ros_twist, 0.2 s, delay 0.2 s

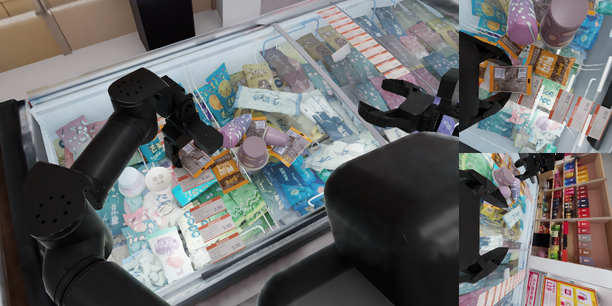R 373 -329 171, 93 26 -26, 27 -96 0, 94. L 494 106 9, -5 -1 -100, -34 94 1, 66. Camera 55 204 757, 46 -23 -86, -45 -89 0

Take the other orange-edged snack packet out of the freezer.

right_twist: {linear: {x: 0.000, y: 0.000, z: 0.000}, angular: {x: 0.00, y: 0.00, z: 0.00}}
right_gripper: {position: 0.094}
left_twist: {linear: {x: -0.001, y: 0.000, z: 0.002}, angular: {x: 0.00, y: 0.00, z: 0.00}}
left_gripper: {position: 0.094}
